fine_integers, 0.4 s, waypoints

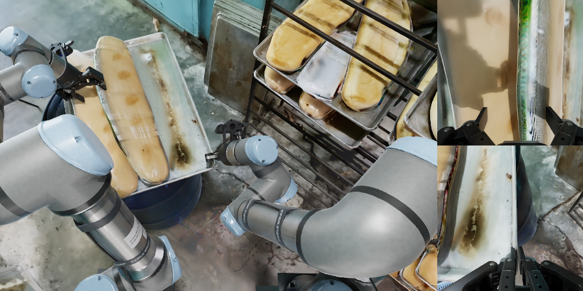R 444 10 40, 30 41 -86, 34 -89 -31, 8. L 628 424 122, 12 -32 -94, 32 -88 35, 88. Camera 42 -4 1005, 42 0 -91, 2 -100 1
44447,1046,3976,-26821,-4015,-5155,787,62833,42368,12225,27506,4897,936,8760

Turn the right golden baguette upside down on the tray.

44351,980,3780,-26861,-4005,-5097,5,63575,43297,13727,27521,5687,976,8760
